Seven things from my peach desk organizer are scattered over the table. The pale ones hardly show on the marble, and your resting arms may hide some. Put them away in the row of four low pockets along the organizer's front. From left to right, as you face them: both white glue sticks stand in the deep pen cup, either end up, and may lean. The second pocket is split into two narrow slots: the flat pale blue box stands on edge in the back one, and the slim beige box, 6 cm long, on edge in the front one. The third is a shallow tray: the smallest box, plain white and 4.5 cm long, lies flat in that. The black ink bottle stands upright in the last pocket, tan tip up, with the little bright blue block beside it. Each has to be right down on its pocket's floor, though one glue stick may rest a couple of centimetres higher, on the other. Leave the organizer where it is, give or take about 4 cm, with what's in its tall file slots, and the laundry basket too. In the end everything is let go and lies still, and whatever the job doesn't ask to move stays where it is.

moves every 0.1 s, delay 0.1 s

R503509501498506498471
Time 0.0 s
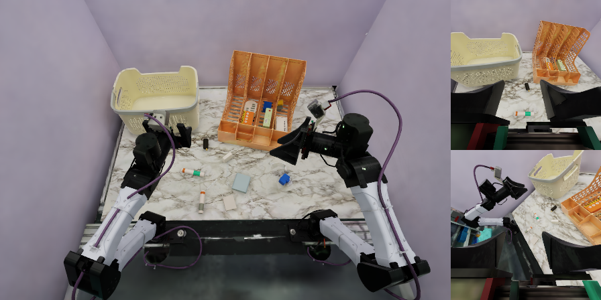C560 R539652344410515540542552575087 L460670375523509597597486478086

R506518502496511495471
R509529503493518492479
R511534504492523490500
R514537507491526489500
R517540511490529488500
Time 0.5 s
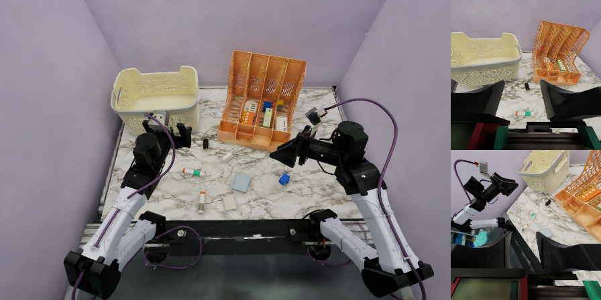C560 R541660343416524549554553566058 L460670375523509597597486478086

R520541514490531488500
R520542515490533488500
R522540514491534488500
R524537514492534488500
R526536516492535488500
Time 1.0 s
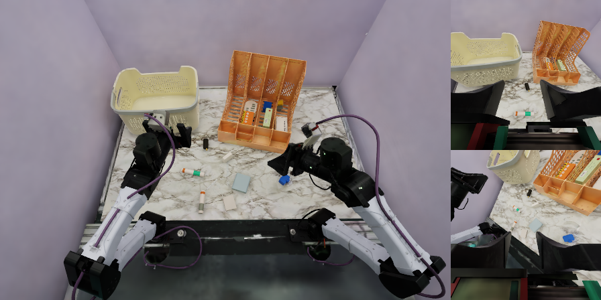C560 R544675343437542565576549541058 L460670375523509597597486478086

R527536516493536488500
R526537515493535488500
R525538514493535487500
R526538513493535487500
R525537512494535487500
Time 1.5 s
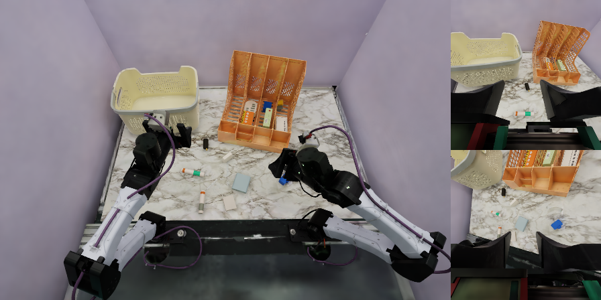C560 R549689345468558575592539508058 L460670375523509597597486478086

R526536510494534487500
R526536509495534487500
R526533507495533488500
R525530506496532488500
R525528505497531488500
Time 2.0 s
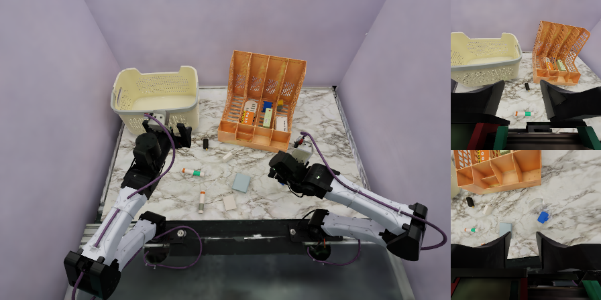C560 R554705347505571570593522471058 L460670375523509597597486478086

R523525505498529488500
R518513505501522491500
R515507506502519493500
R512503507503517494500
R511502508503516493500
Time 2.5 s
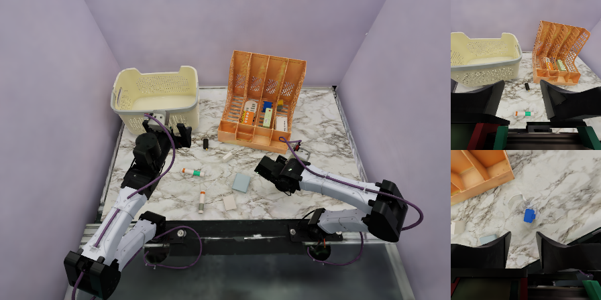C560 R560718346532575558584506446058 L460670375523509597597486478086

R511502508502514493500
R510497508503510494500
R510495508504508495500
R508495508504506495500
R508497508504506494500
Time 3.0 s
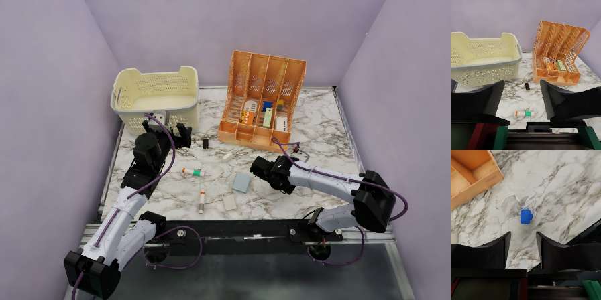C560 R561722346541575551576502436058 L460670375523509597597486478086

R508498507503506494500
R508498507503506494500
R508495507503505495500
R507493507504503495500
R506491507504502495500
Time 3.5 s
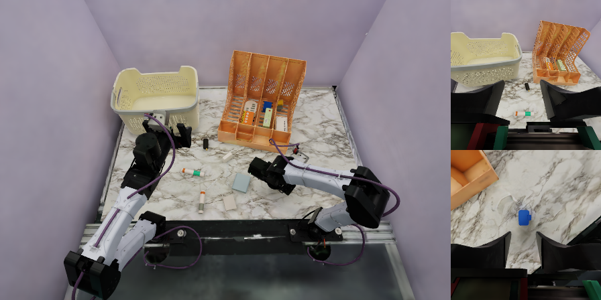C560 R562725346546575548573499431058 L460670375523509597597486478086

R506490507504501495500
R506490507503501495500
R506490507503501495500
R506491506503501496500
R505494504502500497500
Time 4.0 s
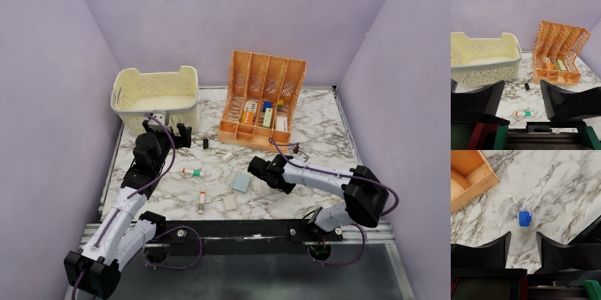C560 R562724347547573548572499431058 L460670375523509597597486478086

R504497502
R502498501
hold
hold
hold
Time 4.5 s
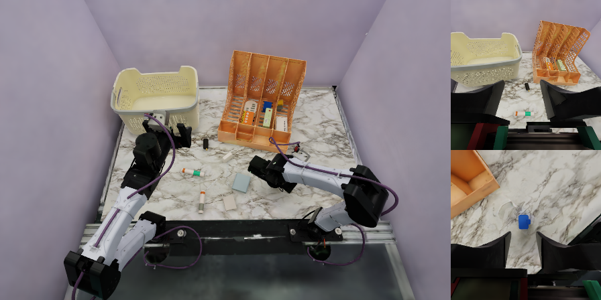C560 R563723348550571549572498430058 L460670375523509597597486478086

hold
hold
hold
hold
hold
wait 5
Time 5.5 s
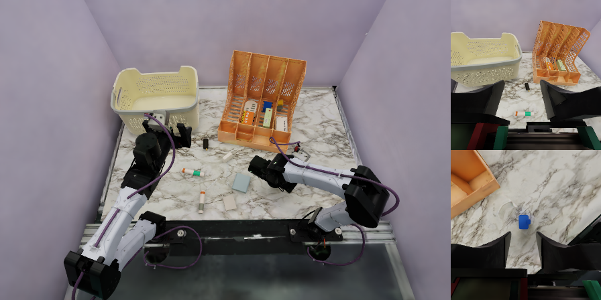C560 R563722348549571550572498431058 L460670375523509597597486478086

R503511504500499500500
R506518507
R507520507
R508523505500498499500
R506522505500497499500
R507522504500497499500
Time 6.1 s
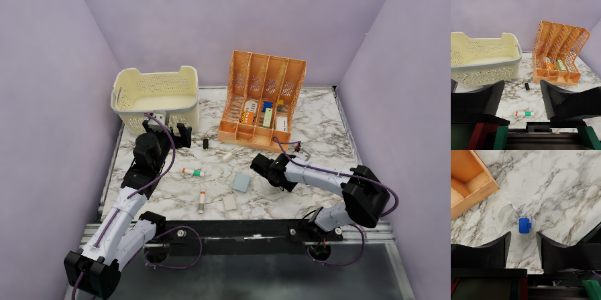C560 R565726350549572550572499431058 L460670375523509597597486478086

R507519504
R506516503
R505515503
R506515502
R507516501
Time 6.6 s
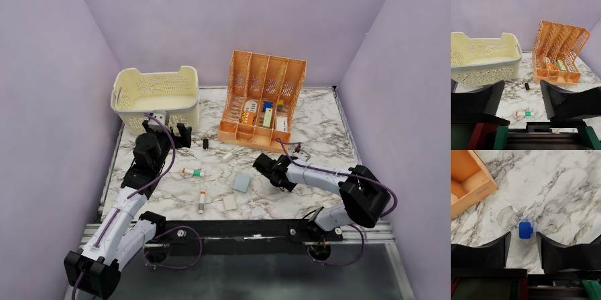C560 R566730353547572551573500432058 L460670375523509597597486478086

R506515500
R506514499
R505513498498499497500
R506513497498500497500
R506512496498500497500
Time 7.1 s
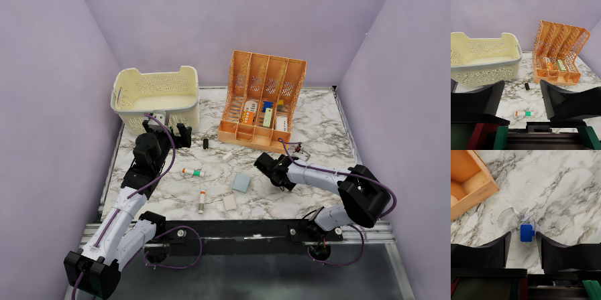C560 R567732354546572552573502432058 L460670375523509597597486478086

R506511495498500497500
R506510495498500497500
R507510495498500497500
R506509495498500497500
R504505497
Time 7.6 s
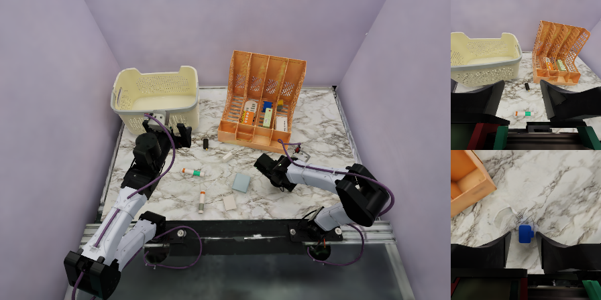C560 R568734353547572551573499432058 L460670375523509597597486478086

R501501500
hold
hold
R500499501501500500494
R500499501501500500494
R500500500500500500488
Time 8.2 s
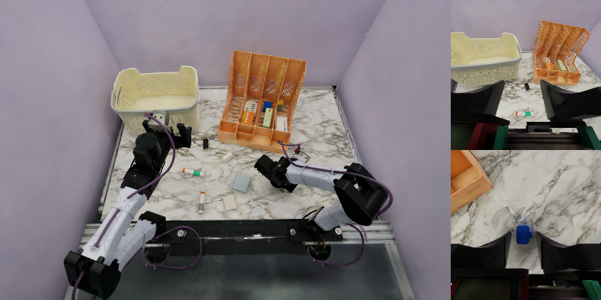C560 R568735353548572550573498432055 L460670375523509597597486478086

R500500500500500500488
R500500500500500500488
R500500500500500500488
R500500500500500500488
R500500500500500500488
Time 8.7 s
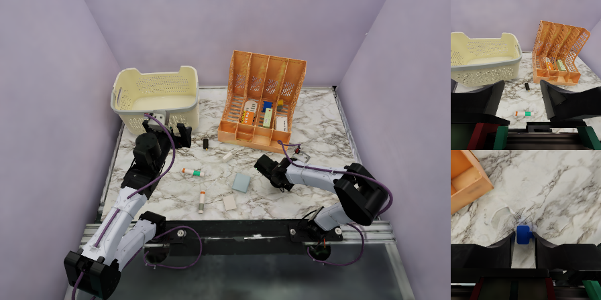C560 R568735353548572551573499432035 L460670375523509597597486478086

R500500500500500500490
R501500500500500500493
R501500500500500500494
R500500500500500500494
R500486501500499500504
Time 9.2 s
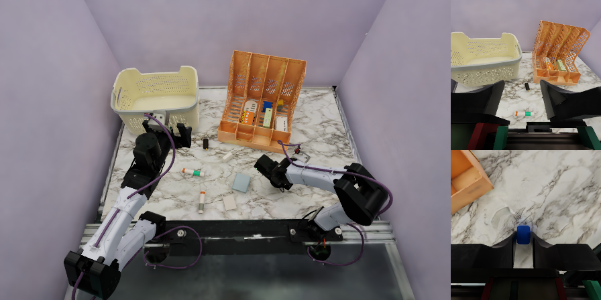C560 R568735353548572551573499432030 L460670375523509597597486478086

R500472501
R497450511498496499500
R492430521498494499500
R490426538496489497500
R491434544493484493500
R497455543491482490500
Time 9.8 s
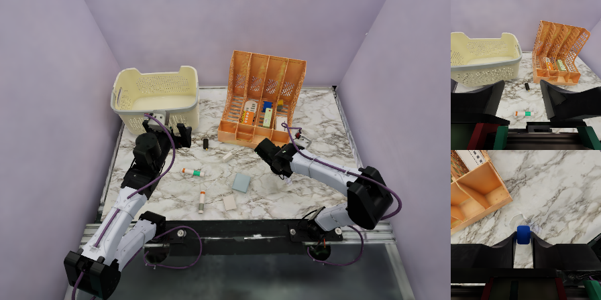C560 R565716362545571554576500436030 L460670375523509597597486478086

R498473541490481489500
R498483539490481490500
R494486532493484495500
R492491537497485498500
R492497537499485499500
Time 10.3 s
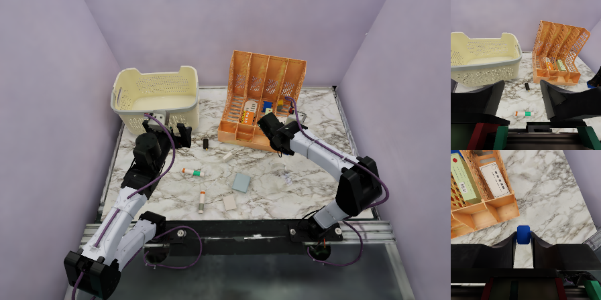C560 R567707377547570554584482449030 L460670375523509597597486478086

R492501539499486499500
R491501539500488500500
R488497534502489502500
R487497530504491503500
R487496525504492504500
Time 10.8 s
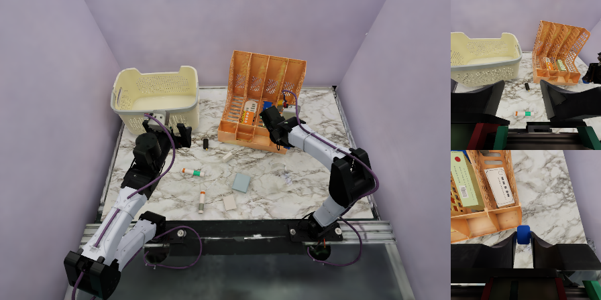C560 R569711386546569556588473461030 L460670375523509597597486478086

R488498522504493505500
R489500520503494505500
R490501518503495505500
R490503517503495505500
R490504516502495505500
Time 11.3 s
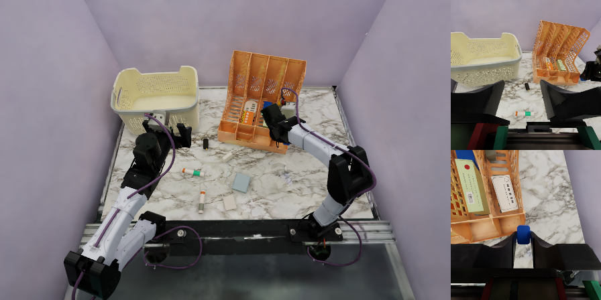C560 R569712391544568559589472464030 L460670375523509597597486478086

R490503513502496505500
R490503510501497505500
R490502507501497505500
R490501507501497505500
R490499507502497505500
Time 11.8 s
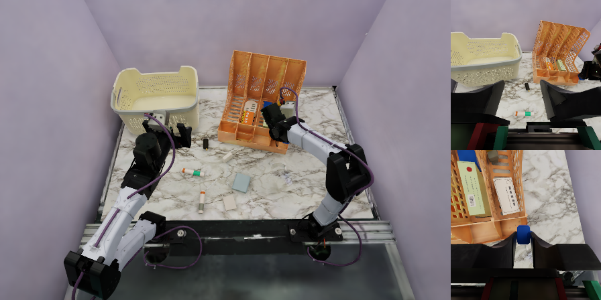C560 R569713393544567560590472466030 L460670375523509597597486478086

R490500506502498505500
R491499505502498505500
R494499504501499504500
R496499503
R498499502
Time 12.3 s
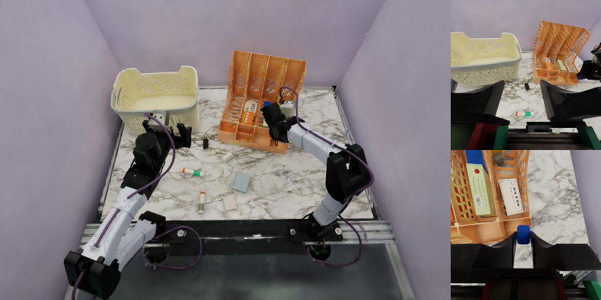C560 R567713394540568561591476467030 L460670375523509597597486478086

R499498501
R500498501
R501498501
R500498501
R500498501
R500498501
R500498501
R500498501
R500498501
R501498501
hold
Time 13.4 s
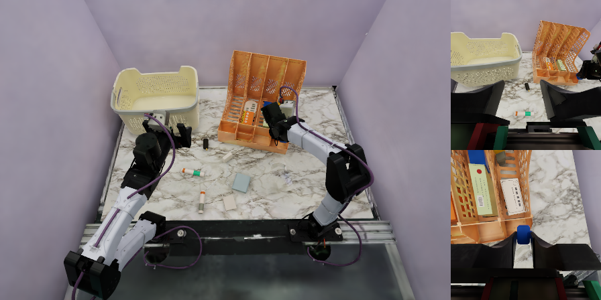C560 R567713394539569561592477468030 L460670375523509597597486478086

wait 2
R501509501501500499490
R501519503
R501523504
R503527502500501498504
R504520500
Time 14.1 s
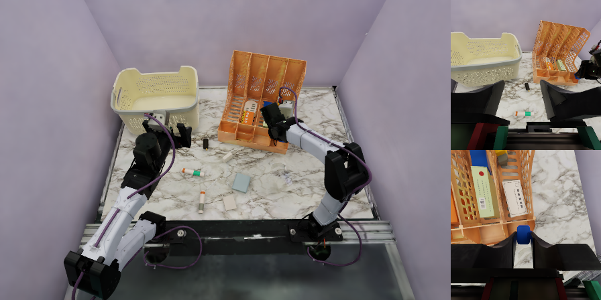C560 R566716396539568562592478467030 L460670375523509597597486478086

R503513499500501498490
R504507498
R504506496500500498504
R505507496
R505507495500500498490
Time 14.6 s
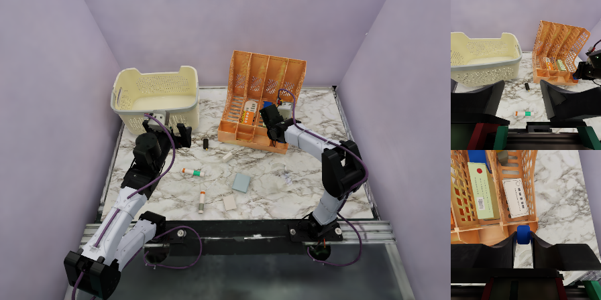C560 R566718397539568563592478467030 L460670375523509597597486478086

R505511495
R503512497500500498504
R502513500
R501515502501500500490
R501514501
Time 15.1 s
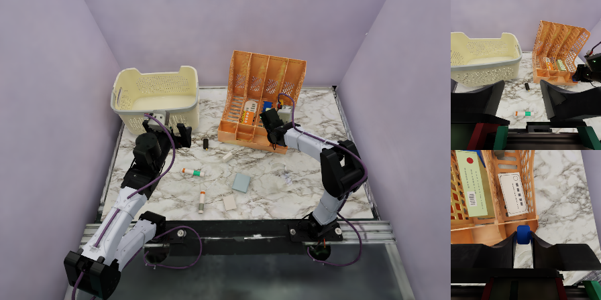C560 R567722395540568562591477467030 L460670375523509597597486478086

R502515500500500499504
R501512501
R501512501
R501512500500500499490
R502512500
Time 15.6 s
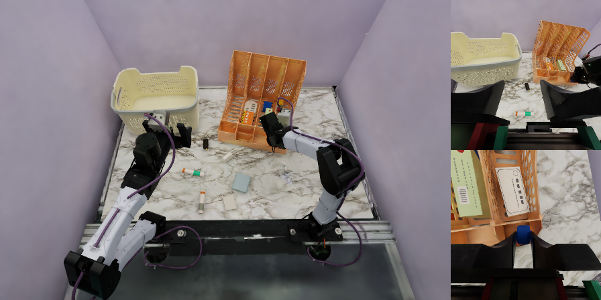C560 R567727395540567562591477466030 L460670375523509597597486478086

R502508500500500499504
R502508500
R501508500500499500490
R501507500
R501506500499499499504
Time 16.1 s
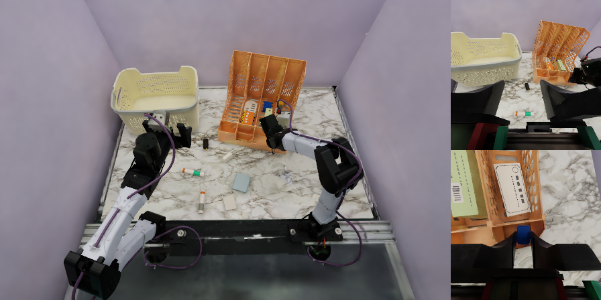C560 R567730396540567563591478466030 L460670375523509597597486478086

R500504500
R500503499
R500502499499499499490
R500502499
R500502499499499499514
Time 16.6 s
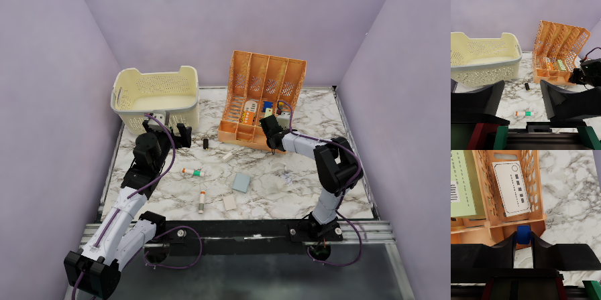C560 R568731396540567563591478466030 L460670375523509597597486478086

R500502499499499499506
R500502499499499499505
hold
hold
hold
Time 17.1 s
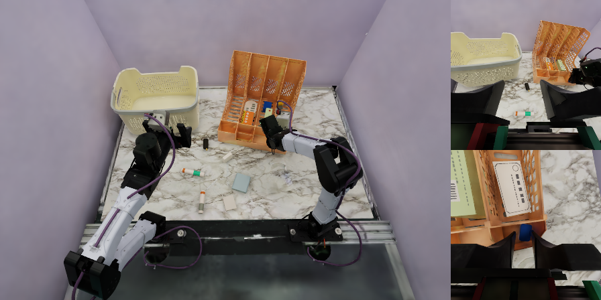C560 R568731396540567563591477467036 L460670375523509597597486478086

hold
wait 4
R500491500 L507505501495497499488
R500482500 L513510501490494499488
R499470499 L520517502484490498491
R498458498 L520519504481485497500
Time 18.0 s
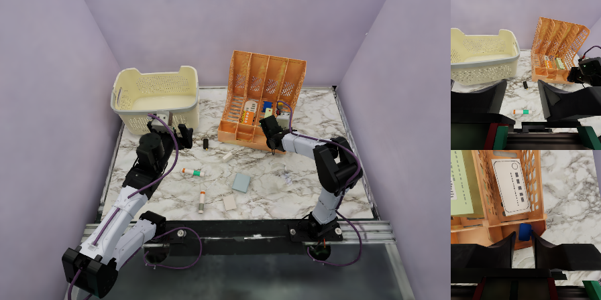C560 R568731395541568561591475467036 L464672374524514596596484478075

R494445494 L516522504480481497500
R493438488503500503500 L512523503480479497500
R494447486502500503500 L503516501486481498500
R505457479501497505500 L504513501486481498500
R518467474499494508500 L507516501485481498500
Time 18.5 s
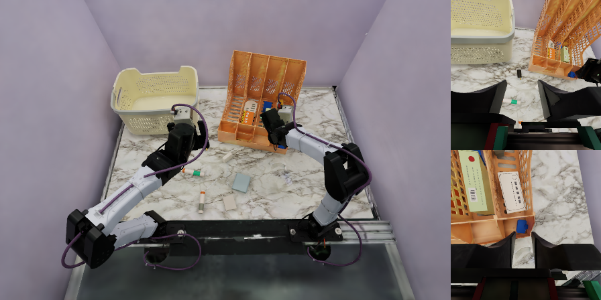C560 R567718393539568562592476468036 L475683376512539592598480496075

R519476476498494508500 L507512501488484498500
R525480476497491509540 L507514500488485498500
R526485478495488510540 L504514498488485499500
R530490475494484511540 L508512500488485498500
R531485476495483513512 L511515500486486499500
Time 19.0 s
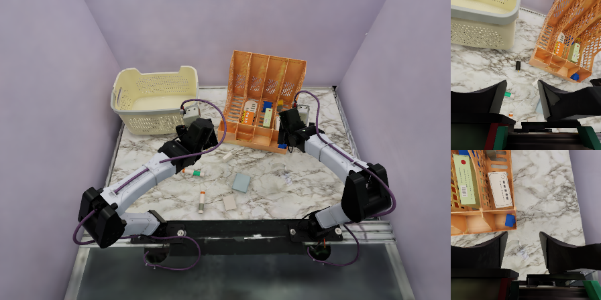C560 R578710385532571563594482472076 L481690376500554584597479513075

R527483477496481514508 L510519499485485499500
R521484478496479514500 L509518498486486500500
R514490478495480512500 L512520497484485500500
R508493479495480511500 L515524496482484500500
R497496485496483509500 L519527496479483499500
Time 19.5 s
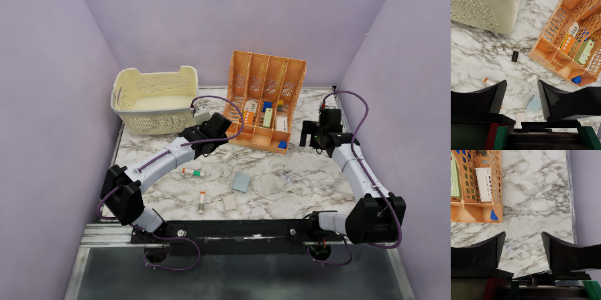C560 R594704378516575564598493483085 L488698378491569572593481531075

R491497490498486507500 L520531494477483499500
R487495494500490506500 L520532490475483499500
R487494496501492505500 L520531488475483499500
R489494497501494505500 L511521487481487500500
R490493497501495504500 L508519486483489500500
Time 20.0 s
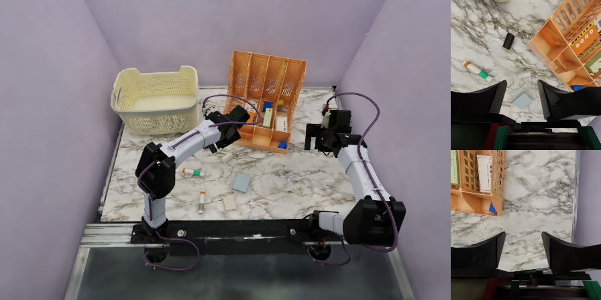C560 R595705375508578562600496492085 L499711380482585549585488552075

R492494498501496503500 L506515485484490501500
R495494499501498502500 L509513489485490500500
R497496501 L506511491488492501500
R499497502 L499512489489494502500
R500497502 L495509489491496503500
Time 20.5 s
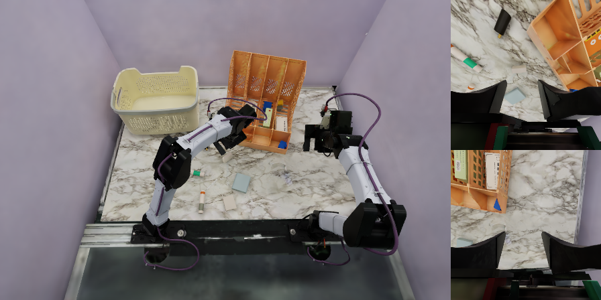C560 R593704374503578562600500496085 L505717379481592534579494561075

R501496503 L496507492494497503500
R501497502 L497508493495497503500
R501497502 L497508494495497503500
R501497502 L497508495495498503500
R501497502 L497507495495498503500
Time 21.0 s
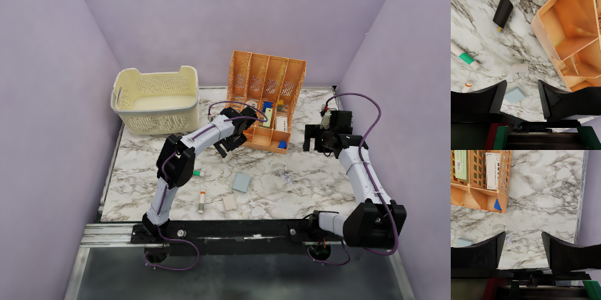C560 R593704374503578562600500496085 L506721378480594529577497564075

R501498502 L496505495496498503500
L495502495497498503500
L495499495497499503500
L494498495498499503500
L494498495498499503500
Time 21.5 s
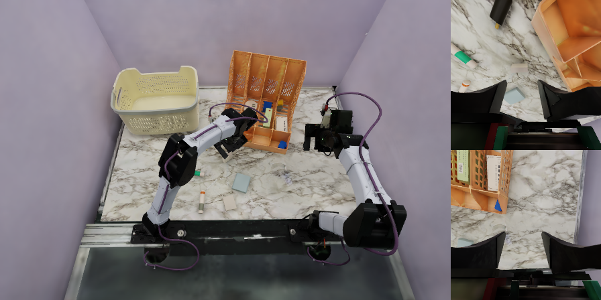C560 R593703375503578563600500496085 L507723378480594527576498565075

L494498495498499503500
L494498496498499503500
L495499497
L497499499
L497501499
hold
